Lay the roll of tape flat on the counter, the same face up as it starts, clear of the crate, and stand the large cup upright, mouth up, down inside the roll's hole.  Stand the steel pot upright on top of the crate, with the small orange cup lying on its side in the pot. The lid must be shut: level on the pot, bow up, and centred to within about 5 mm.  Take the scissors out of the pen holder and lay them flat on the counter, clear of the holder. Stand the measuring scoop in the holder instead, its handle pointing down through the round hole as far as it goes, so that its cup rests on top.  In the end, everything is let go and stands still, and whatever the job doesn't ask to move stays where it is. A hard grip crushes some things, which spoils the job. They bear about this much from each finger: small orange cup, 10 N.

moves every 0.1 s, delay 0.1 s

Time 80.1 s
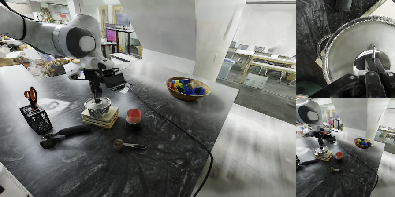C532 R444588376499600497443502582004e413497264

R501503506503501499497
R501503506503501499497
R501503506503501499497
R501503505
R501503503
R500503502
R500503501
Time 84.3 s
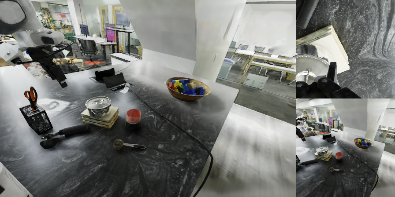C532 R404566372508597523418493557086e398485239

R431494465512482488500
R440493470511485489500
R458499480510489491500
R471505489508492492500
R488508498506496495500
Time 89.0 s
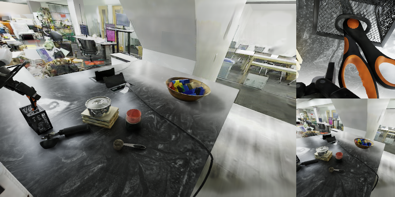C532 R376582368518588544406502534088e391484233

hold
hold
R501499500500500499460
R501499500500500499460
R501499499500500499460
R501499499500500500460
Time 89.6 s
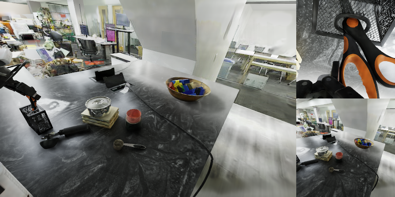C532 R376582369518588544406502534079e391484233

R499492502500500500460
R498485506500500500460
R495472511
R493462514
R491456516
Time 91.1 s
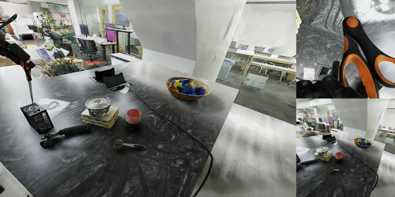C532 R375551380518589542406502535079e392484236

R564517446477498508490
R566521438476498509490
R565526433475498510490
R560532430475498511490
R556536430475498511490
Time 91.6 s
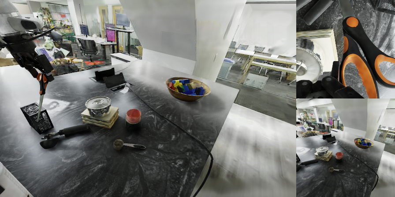C532 R402559363510599514406505534079e395484234

R552541432475498512490
R548545433476498512490
R543551437475498513490
R540555439475498513490
R535560442474499514490
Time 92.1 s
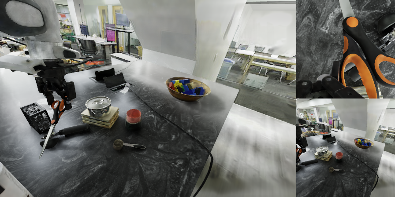C532 R426576338499598482405505532079e400484236

R533563444474499513490
R530561448475499512490
R528558451476498511490
R522550460480498509490
R517543468483498507490
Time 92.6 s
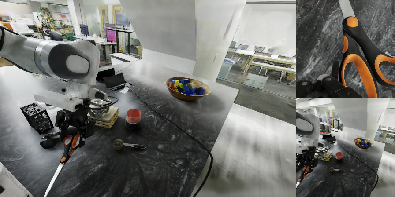C532 R440600319486588454405501531079e410489249

R510536479488499505490
R505531486492499504490
R502524493495499503490
R502520497497499502490
R502513500
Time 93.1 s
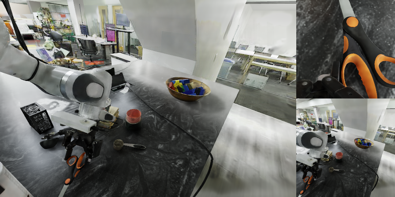C532 R443614311481580443405500531079e417494258

R502509501
R502504502
R502501502
R502500501
hold
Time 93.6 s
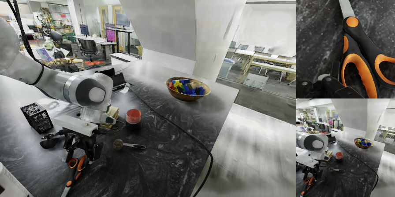C532 R443617311481579442405500531079e418495260

hold
hold
hold
hold
hold
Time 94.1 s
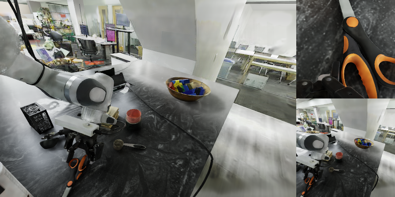C532 R444617311481579442405499531079e418495260

hold
hold
hold
hold
hold
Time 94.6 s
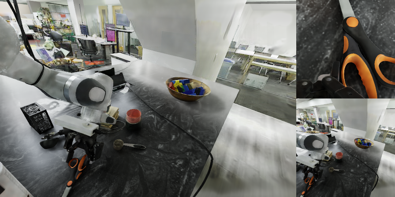C532 R444617311481579442405500530079e418495260

R500500500500500500514
R499499500500500500509
R499499500500500500509
R499500500
R500493503
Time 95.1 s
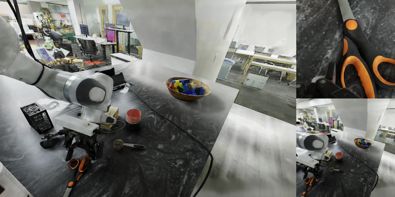C532 R444617311481580442405500530088e418495260

R501486505
R503473510501498500500
R505460513502495501500
R508461513505484502500
R510467512509475502500
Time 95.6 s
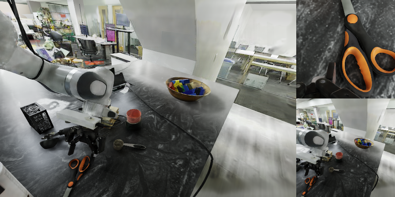C532 R446612316483581444404499527088e417495259

R511477509511466502468
R511485509513462502468
R512491508513458502472
R512494505512457501482
R513494504510456499491
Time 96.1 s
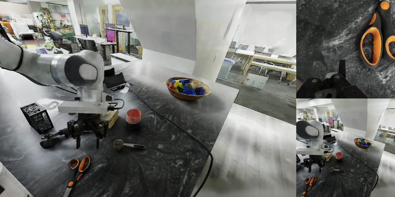C532 R452605323503589454402495483061e413491254

R512494504509455497500
R512494504506455496500
R511493504504454494500
R511493504501455493500
R511493504500455491500
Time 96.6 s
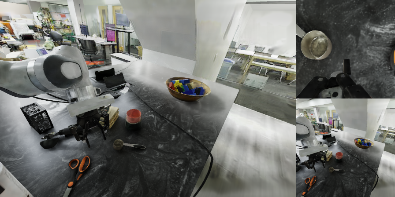C532 R459604329529591472427502431056e408487247

R511494505497456490500
R511494505495456489500
R510494505493458488500
R510495505493460487500
R511502502494469489500
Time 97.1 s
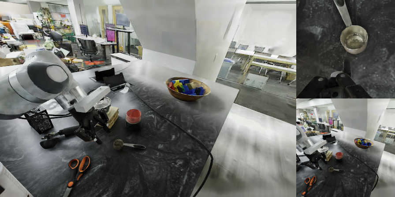C532 R465602334553584490476504403056e405486242

R513509499495477492500
R513513496497486496500
R513515495499493499500
R510513496500496501500
R506511497
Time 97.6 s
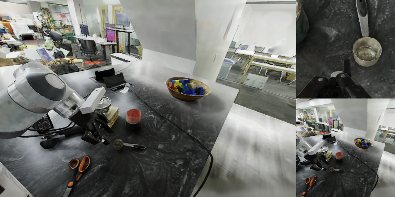C532 R470604335562578499500499400056e405486242

R503508498
R501505498
R501504498
R501503497
R501503497
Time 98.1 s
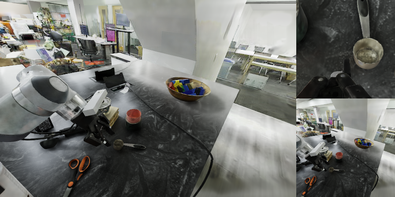C532 R471606335562579500501499400056e406486242

R501503497
R500502497
R499501498
hold
R498499500
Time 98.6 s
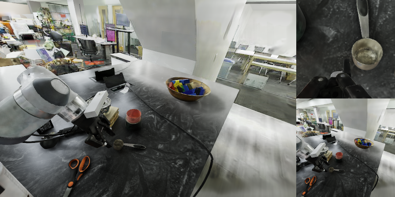C532 R471607335561579501502500400056e407486242

R499498500
hold
hold
hold
hold
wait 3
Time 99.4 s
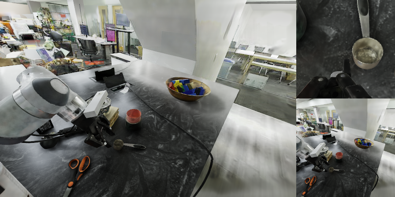C532 R471607335561579501502500400056e407486242

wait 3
R504506499
R508511500
R515519501500499500500
R519526504500498500500
R518528505
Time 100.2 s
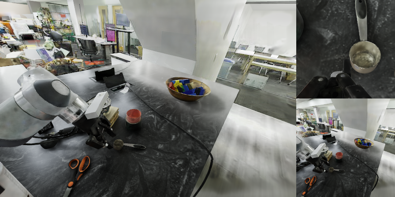C532 R473608334562578501503499400056e407486243

R516527507
R512520509
R509514511
R507510511
R505507510
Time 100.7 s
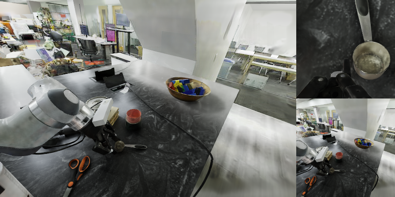C532 R477614333562579501505498400056e411488246

R505506509503500500460
R504506509503500500460
R504506508502501500460
R504506507501501501460
R502506505501501501460
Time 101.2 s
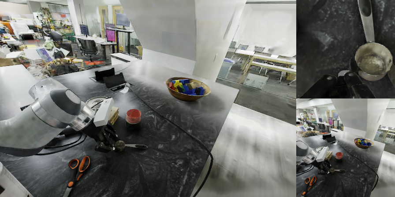C532 R478614334562578503505499400041e412488247

R500506503500500501460
R498498501500500501460
R497490500
R494471500496498505490
R492451500493496510490
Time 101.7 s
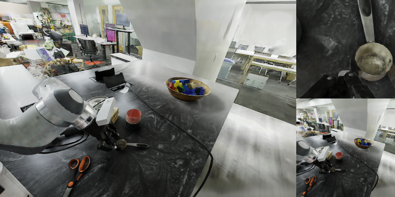C532 R479614336561579503505500400041e412488247

R489429499488493516490
R488413496484490519490
R473408496481487524490
R457410499478484529490
R432429507478482533490
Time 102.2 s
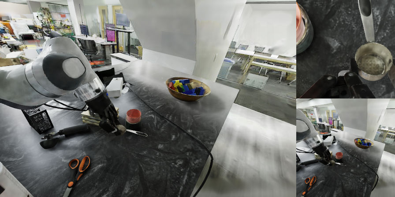C532 R477591337543590494513488402041e407486241

R415446514479481536490
R403464519481481537490
R400475523482481537490
R400480525484481537490
R400480525485482538490
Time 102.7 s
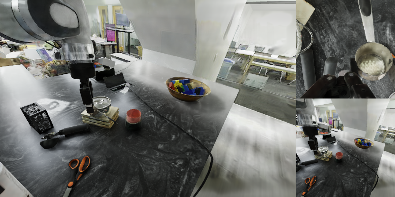C532 R448573343507597478538477410041e407487245

R402478524487483538490
R405475523489483537490
R414474521491484534490
R421473518492485532490
R434473514494487528490
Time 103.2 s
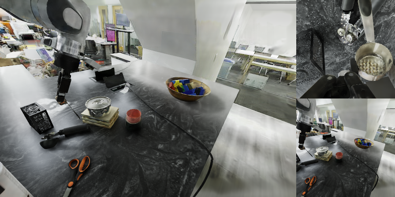C532 R416570352474589464559485421041e411495261

R444472510495488525490
R457472506497490520490
R465472502498491517490
R473474499499492513490
R478476496499492511490
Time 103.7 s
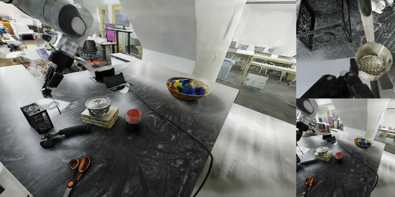C532 R401567357459580458566494425041e414502271

R482478495500493509490
R484480494500494508490
R485481493500494507490
R485481491500494507490
R485481491500494507490
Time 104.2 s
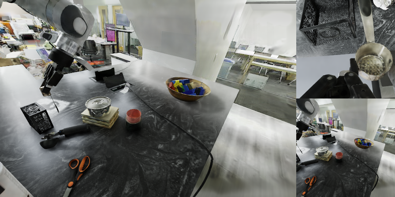C532 R400565358457579457567497426041e415503272

R488484493500495505490
R493489495500497503490
R497494496
R499498497
R500500498
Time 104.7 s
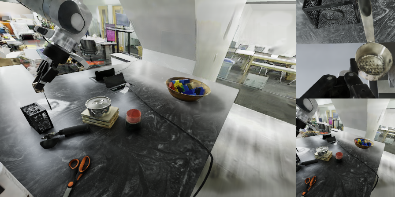C532 R396561356455577455571500429041e415503272

hold
hold
hold
hold
hold
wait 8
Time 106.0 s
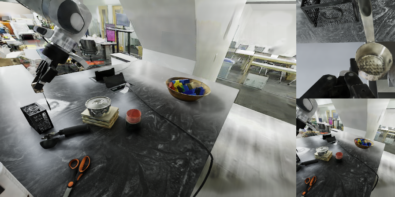C532 R396561356455576454571500430041e414503272

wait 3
R495495502
R490488502500499499490
R477482502499499498490
R465478502498498497490
R456483502497497496490
R452489502496497496490
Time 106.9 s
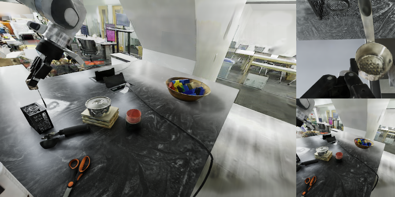C532 R390557356456577454571499430041e412502272

R460497502496497497490
R470502502496498498490
R484504504497499499490
R494506505
R499505506
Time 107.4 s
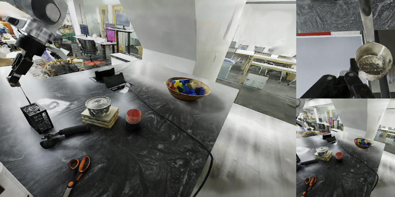C532 R377556355460577451574495432041e408502273

R499504506
R499502506
R499502506
R499501506
R499501506
R499501506
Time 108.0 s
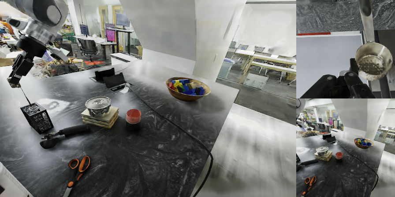C532 R377557355460577450573495432041e408503274

R500501504
R501500502
hold
R502499498
R502499498
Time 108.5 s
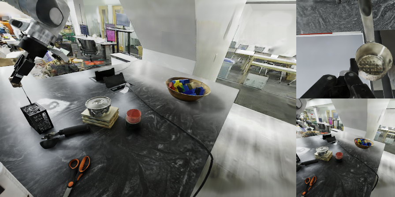C532 R377557357459576450573495432041e408505276

R501500498
hold
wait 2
R500505499
R500510499501501499490
R500514500
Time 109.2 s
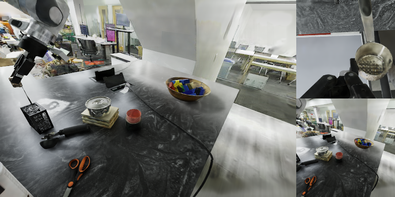C532 R377557357460577450573494432041e408505276

R500518500
R499517502503502500490
R500514502503502500490
R501510502504501500490
R501506501504501500490
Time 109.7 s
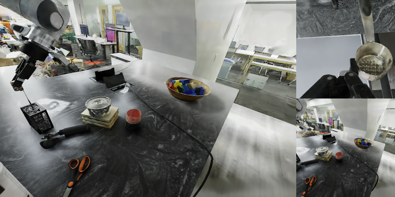C532 R377561357460576449573493432041e408505276

R502504501504501500490
R502504500503501500490
R502503500503501500490
R502503499
R502502498
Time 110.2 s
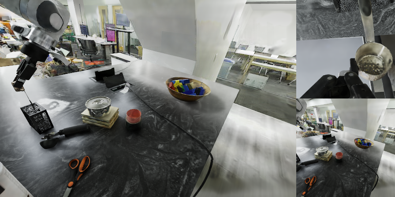C532 R377562358460577451572494431041e408504275

R501502497
R500501498
hold
hold
hold
